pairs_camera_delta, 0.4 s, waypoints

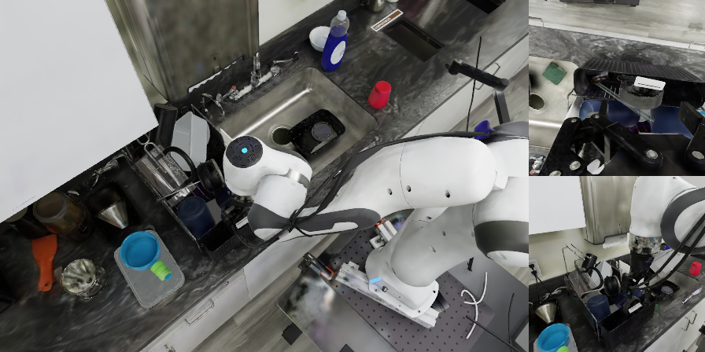R -50 85 1034, -3 38 92, -69 66 -30, 88. Camera 1367, 0 -45 -89

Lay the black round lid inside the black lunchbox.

position x=-7 y=+5 z=-5 rotation rx=+0.4 ry=-1.9 rz=+1.7 grip=-1
